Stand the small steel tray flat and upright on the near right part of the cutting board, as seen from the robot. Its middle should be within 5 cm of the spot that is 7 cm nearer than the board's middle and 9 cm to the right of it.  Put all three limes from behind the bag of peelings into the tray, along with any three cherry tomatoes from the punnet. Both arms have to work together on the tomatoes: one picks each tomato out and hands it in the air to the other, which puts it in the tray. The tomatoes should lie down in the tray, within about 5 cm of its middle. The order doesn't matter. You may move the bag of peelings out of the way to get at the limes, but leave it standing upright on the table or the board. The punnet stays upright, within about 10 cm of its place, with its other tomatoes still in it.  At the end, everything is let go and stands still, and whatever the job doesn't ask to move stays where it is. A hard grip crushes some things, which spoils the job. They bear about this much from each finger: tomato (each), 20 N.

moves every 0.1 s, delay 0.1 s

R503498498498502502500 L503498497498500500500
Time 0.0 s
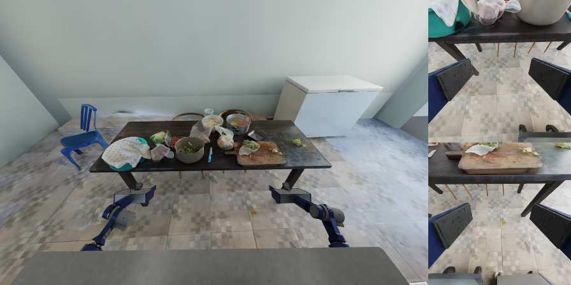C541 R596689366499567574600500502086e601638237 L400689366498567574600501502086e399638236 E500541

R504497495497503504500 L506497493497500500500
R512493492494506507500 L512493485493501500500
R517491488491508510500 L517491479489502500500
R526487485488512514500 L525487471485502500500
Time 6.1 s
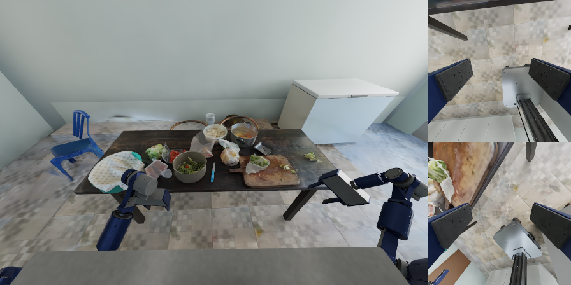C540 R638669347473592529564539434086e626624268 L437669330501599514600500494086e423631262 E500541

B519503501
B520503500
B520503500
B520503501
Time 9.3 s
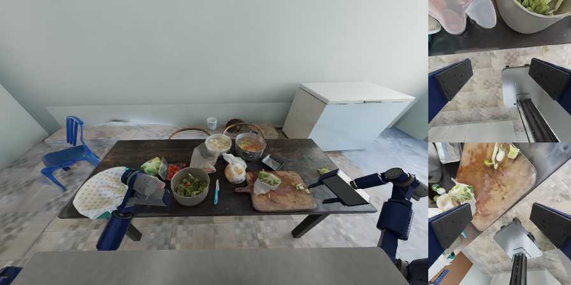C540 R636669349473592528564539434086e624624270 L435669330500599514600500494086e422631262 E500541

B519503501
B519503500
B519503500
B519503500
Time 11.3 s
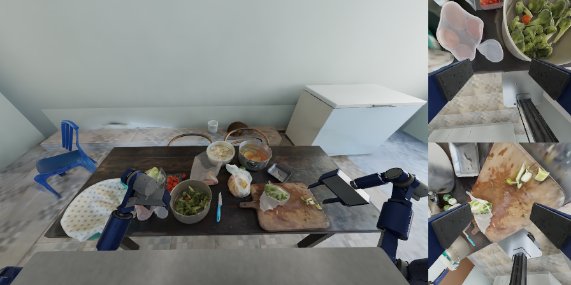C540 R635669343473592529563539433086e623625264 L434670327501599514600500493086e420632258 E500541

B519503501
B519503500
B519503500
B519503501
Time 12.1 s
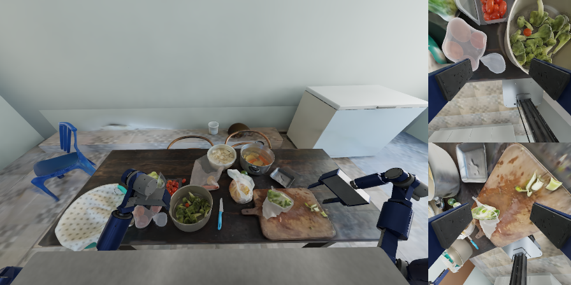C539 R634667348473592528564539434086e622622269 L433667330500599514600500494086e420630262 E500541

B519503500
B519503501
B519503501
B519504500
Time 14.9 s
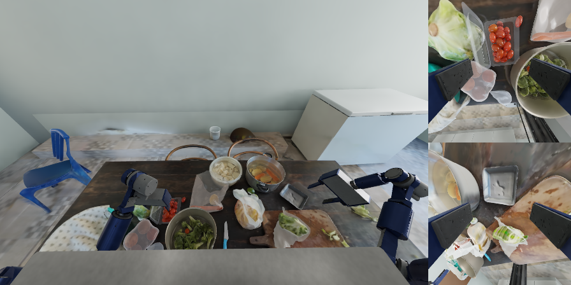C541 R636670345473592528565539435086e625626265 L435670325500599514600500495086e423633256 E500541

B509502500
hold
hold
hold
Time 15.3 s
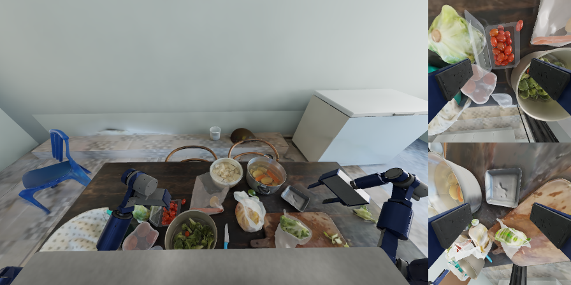C540 R635670346473592528564539434086e624625267 L434670327500599514600500495086e422633259 E500541

hold
R503507501500501500460
R506514503500501500460
R511530506500501500460
R515542508500501500473
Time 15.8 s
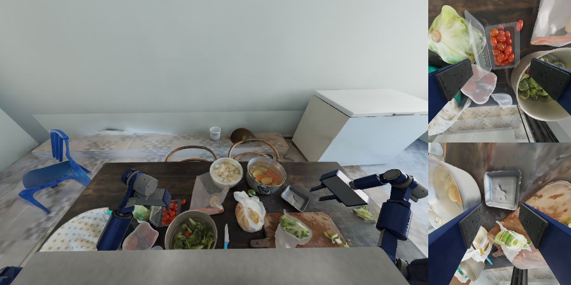C540 R637674348473592529564540434044e624625268 L434670327500599514600500495086e422633259 E500541

R517546509500502500488
R518546510
R513534507
R508521505500502500500
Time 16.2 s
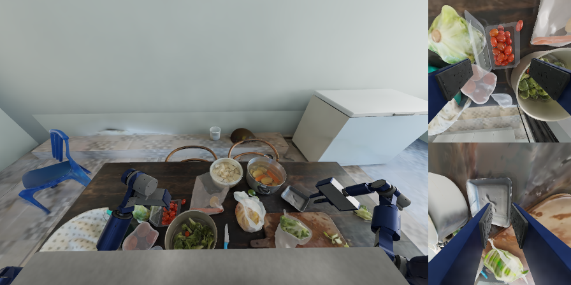C540 R643693351473592529562539432025e624624269 L434670327500599514600500495086e422633259 E500541

R503509503
R501502500
hold
hold
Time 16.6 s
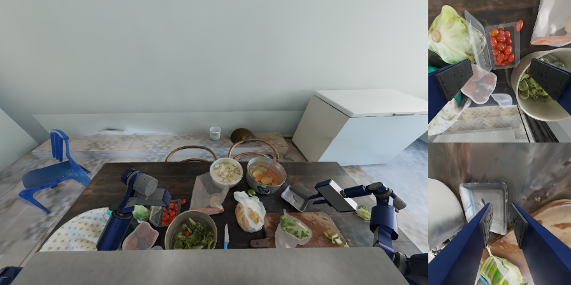C540 R645697352474592530561539431025e625623271 L434670327500599514600500495086e422633259 E500541

R500504501500499500500
R500508501
R499515501499498500500
R499520502499497500500
R498521503500497500500
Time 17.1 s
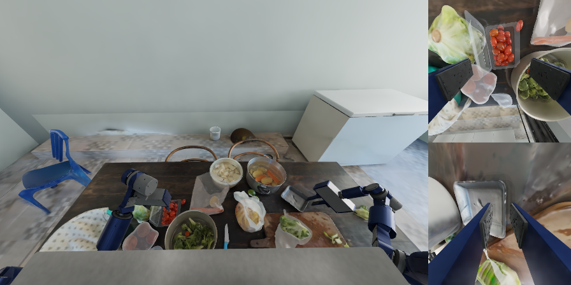C540 R645703353473592528564539433025e625622273 L434670327500599514600500495086e422633259 E500541

R497521503
R497516503
R497511504500499500500
R498507503
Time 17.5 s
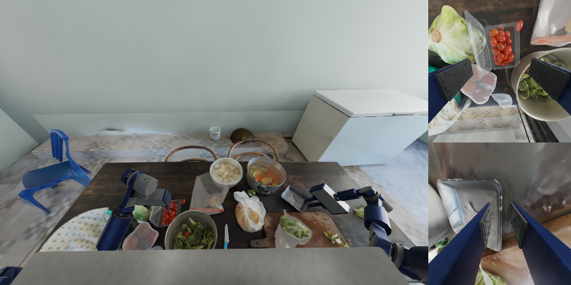C540 R644710354473592528565539435025e625621276 L434670327500599514600500495086e422633259 E500541

R499504502
R500502501500500500475
R500501500500500500475
hold
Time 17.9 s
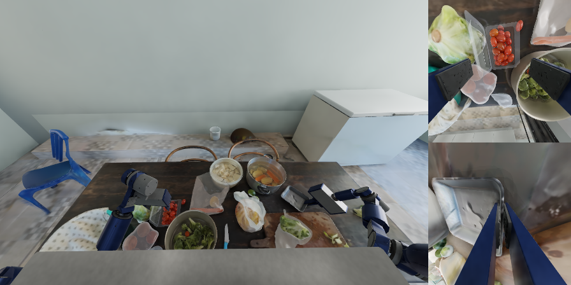C540 R643711354472592528565539435002e625620277 L434670327500599514600500495086e422633259 E500541

hold
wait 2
R500494500
R500487500
R500476500
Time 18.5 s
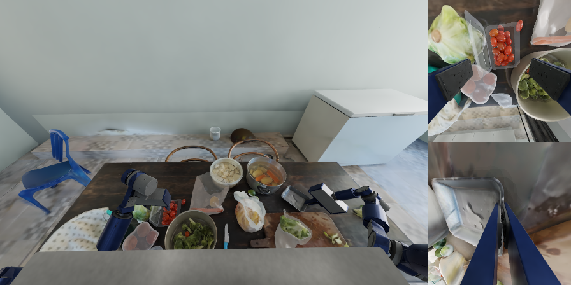C540 R643708355473592528566539436002e625620276 L434670327500599514600500495086e422633259 E500541

R500469500
R500471500
R500476499
R500487499
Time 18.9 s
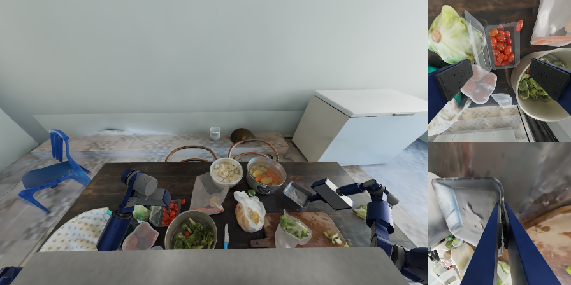C540 R643697355473592527566539436002e625621274 L434670327500599514600500495086e422633259 E500541

R500495500
hold
hold
hold
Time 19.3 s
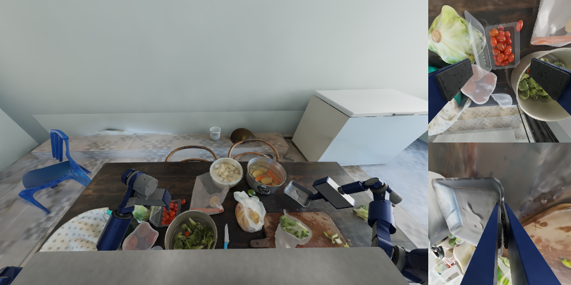C540 R643696355473592527566539436002e625622273 L434670327500599514600500495086e422633259 E500541

hold
R501493499
R502487497
R502480486500504500499
R502476475500507500499
R501482457500512500499
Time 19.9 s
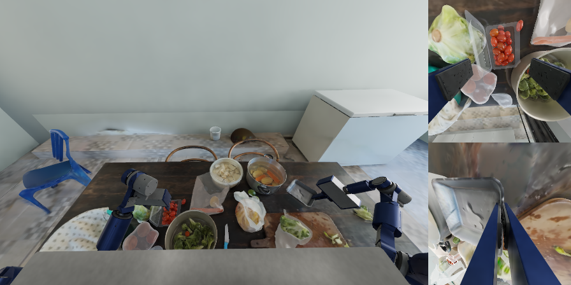C540 R644689351474592529563539433002e625624268 L434670327500599514600500495086e422633259 E500541

R500488445500516500499
R498495435500518500499
R498498432500519500499
R498500429499520501499
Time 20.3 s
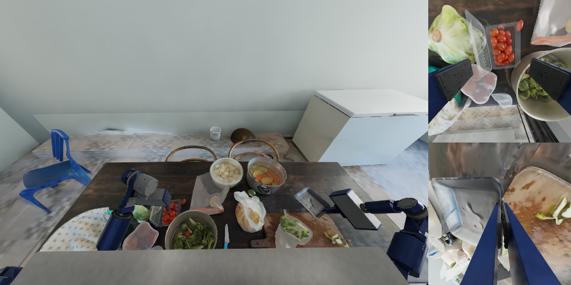C540 R645684324483592536542539418002e615633244 L434670327500599514600500495086e422633259 E500541

R498500430499520501499
R497501431500520500499e469499433
R496502432500519500499e470492429
R494509436499515500499
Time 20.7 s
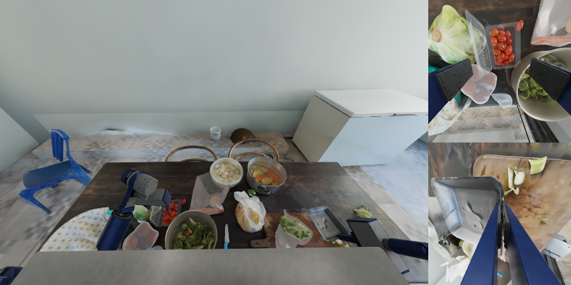C540 R644684295493592539516540410002e601634219 L434670327500599514600500495086e422633259 E500541

R491516443500512500499
R489527454500507500499e471479450
R488534463499503500499e478480462
R490534476
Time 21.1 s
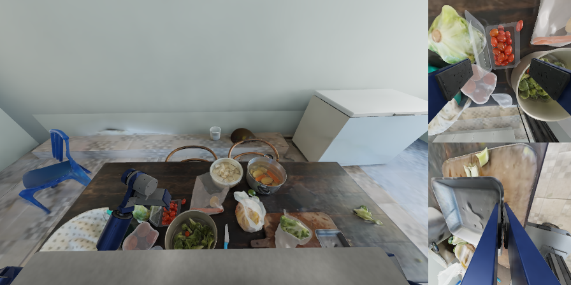C540 R641694275499592539506539408002e590629200 L435670327500599514600500494086e422633259 E500541

R493531486
R497522494e505491486
R499515498e514490483
R500508499
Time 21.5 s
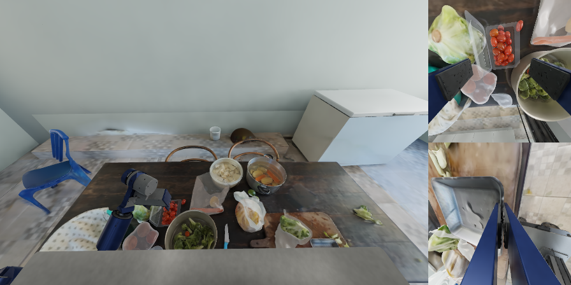C540 R640704272498592539506539408002e588625194 L434670327500599514600500495086e422633259 E500541

R500503500
R500498499500500500525e511493489
R500495498500500500525e514490485
R498487497499497499511
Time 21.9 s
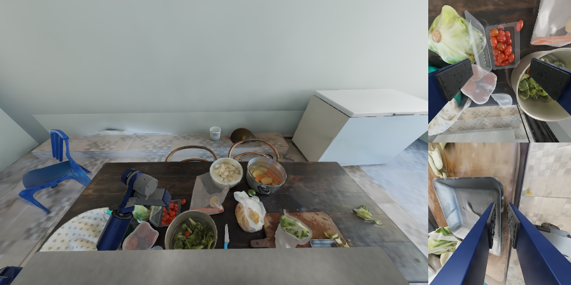C540 R640704271498592539505539408026e593622190 L434670327500599514600500495086e422633259 E500541

R496480497498494499500
R490475505494486498500e531492492
R486471512491479495500e547495499
R481470521488471493540
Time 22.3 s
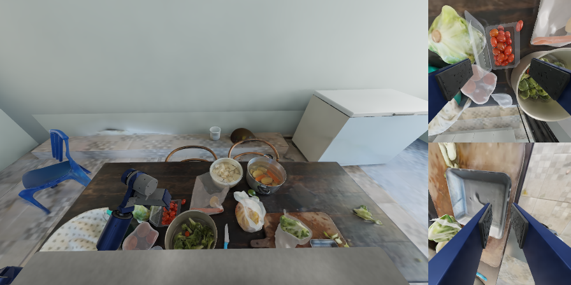C540 R637695272496594533519533408026e602620189 L434670327500599514600500495086e422633259 E500541

R477472528485466492540
R475471532486463491538
R475472532487463491520
R470474532491463490506
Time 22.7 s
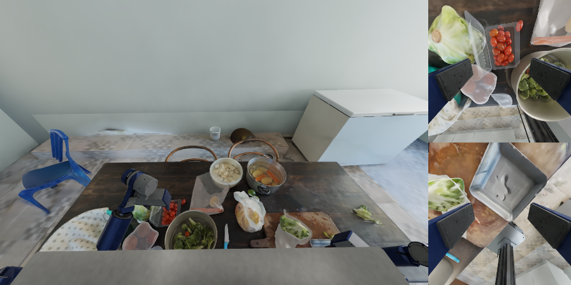C540 R624682285497600507570508429086e629622210 L434670327500599514600500495086e422633259 E500541

R466476532495463490500
R459479529499462491500
R456480529503462491500
R452481529505462491500
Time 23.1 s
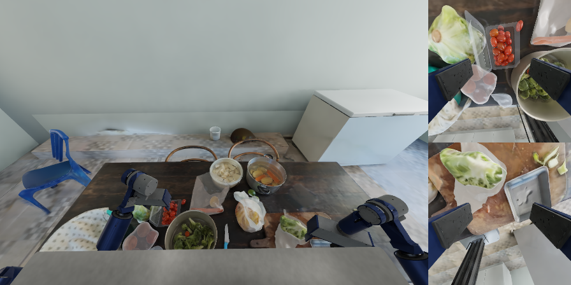C540 R609674295507600505595495470086e638622236 L434670327500599514600500495086e422633259 E500541

R451481530505462491500
R450482530504462492500
R450482530504462492500
R450486530505462492500
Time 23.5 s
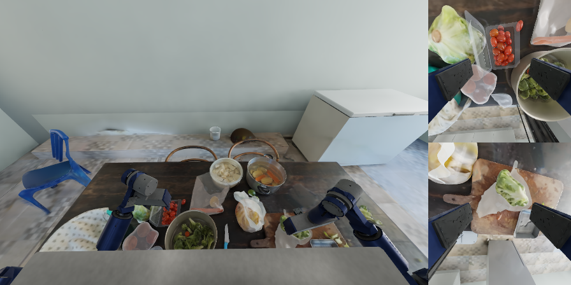C540 R588667307514598517595482526086e630624258 L434670327500599514600500495086e422633259 E500541

R450489532505462492500
R450494533504462492500
R450497534504462492500
R455499531504466492500
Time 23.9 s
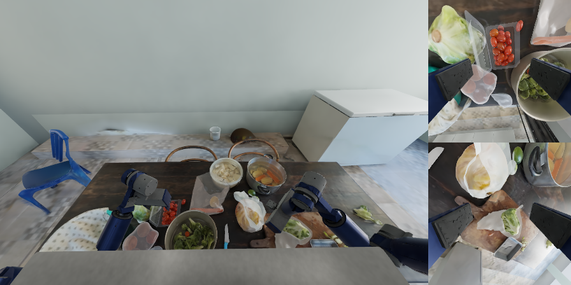C540 R567664319512595530563470572086e618622275 L434670327500599514600500495086e422633259 E500541

R459500529504469493500
R470500521503478495500
R481499513502486497500
R491500506501493499500
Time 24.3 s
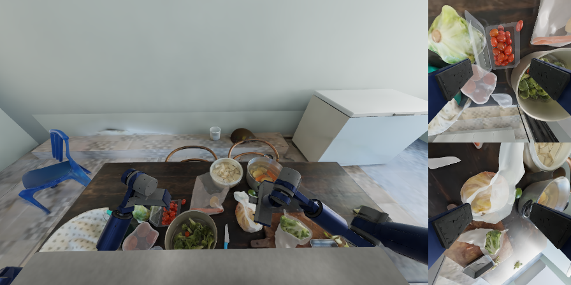C540 R551664330507592538525461589086e611618284 L434670327500599514600500495086e422633259 E500541

R497500502
hold
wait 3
R500504502
R500508504500501500500
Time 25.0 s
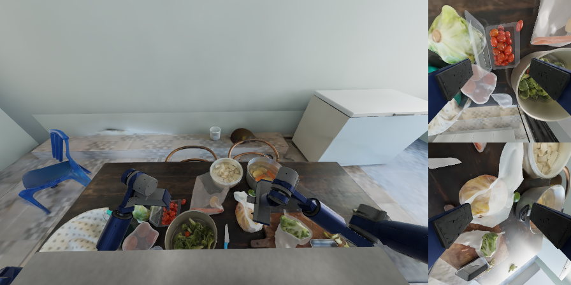C540 R550664331506592539524461589086e610618284 L434670327500599514600500495086e422633259 E500541

R500517507500502500500
R500525510500503499500
R501530512
R501532513500502500500
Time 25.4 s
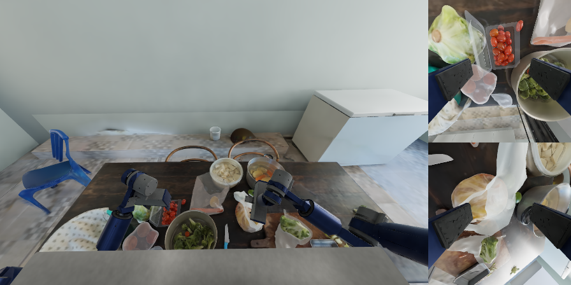C540 R551674335508592539527460588086e610619282 L434670327500599514600500495086e422633259 E500541

R502526510
R502520508
R501513505
R501507502
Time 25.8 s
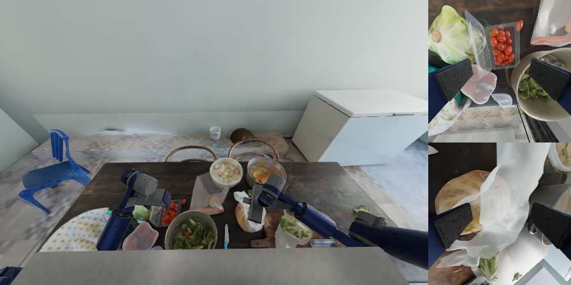C540 R551683339509592539527460588086e609621280 L434670327500599514600500495086e422633259 E500541

R500501501500500500461
R500497500500500500461
R500485499500500500483
R501475497499500500489
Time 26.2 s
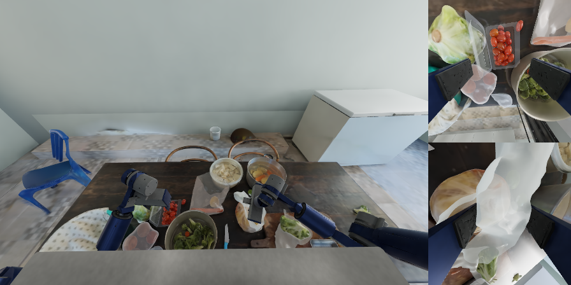C540 R552682337509592538527462588059e609620281 L434670327500599514600500495086e422633259 E500541

R501459497500500500489
R502448496501500500490
R508449499501502500490
R515454502500505500490
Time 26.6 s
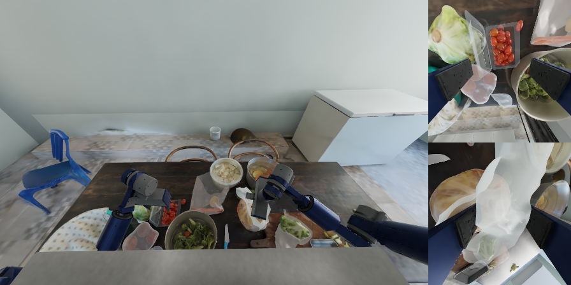C540 R553663336509592538528461588058e610617286 L434670327500599514600500495086e422633259 E500541

R531467507500511500490
R544479512501516500490
R558491516500521500490
R564497519500524500490
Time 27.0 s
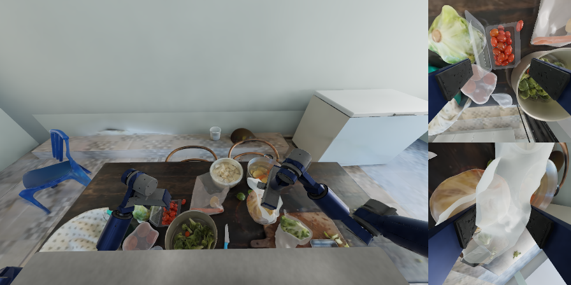C540 R570653341516592535547462580058e614613288 L434670327500599514600500495086e422633259 E500541

R567499519500525500490
R567499519500524500490
R567499519500524500490
R567499519500525500490
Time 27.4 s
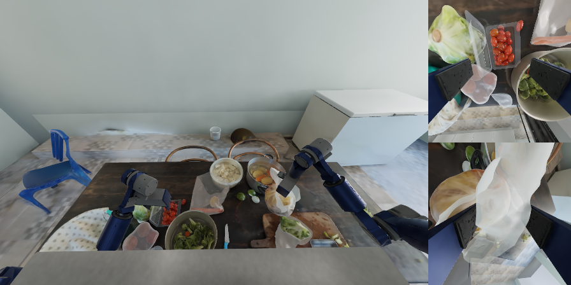C540 R594653348527592527569462561058e623611287 L434670327500599514600500495086e422633259 E500541

R567499519500525499490 L500508500498499500500
R567499519500525499490 L501515500496498500500
R565499519501524500490 L501529501493497499460
R564500519501524500490 L500540503491497499460
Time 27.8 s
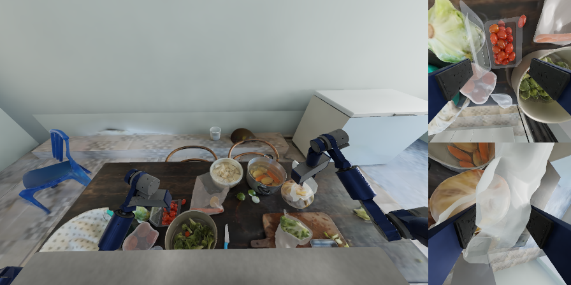C540 R622653356535592516587461532058e629607288 L435675327500600509600500496076e422632259 E500541

R555510518500520500490 L500542502492497499464
R546518517500515500490 L500540502495498500478
R532532514500509500490 L500529501498499500491
R520543513500505500490 L500518500
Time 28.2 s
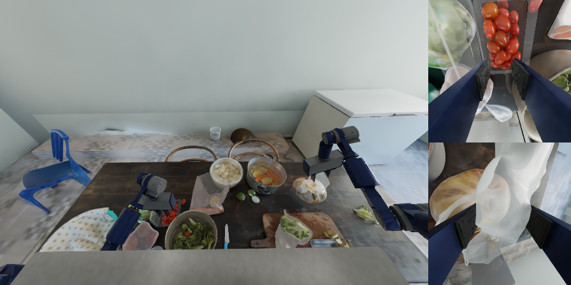C540 R644659364539592506592461507058e629603292 L435692328501600499600499500032e421632260 E500541

R511542509 L500508500
R507535507
R504521505
R502510503
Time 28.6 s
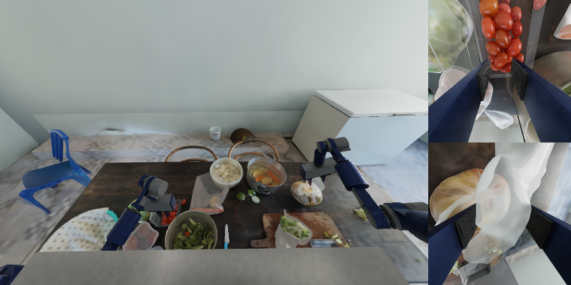C540 R648675368538592505592462505058e625605293 L435695328501600499600499500030e421632260 E500541

R501504502
hold
hold
hold
